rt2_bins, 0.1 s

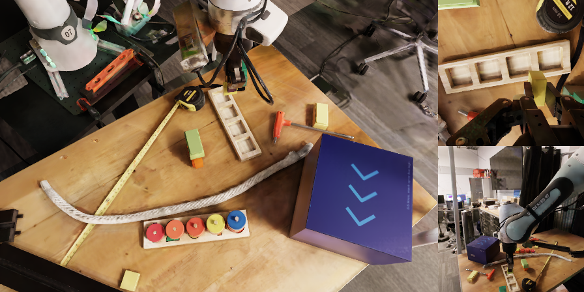R 514 135 102, 1 -2 -100, -79 61 -2, 15. Camera 765 -190 602, -30 34 -89, 75 66 0

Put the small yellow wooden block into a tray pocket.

0 129 126 123 128 128 136 255
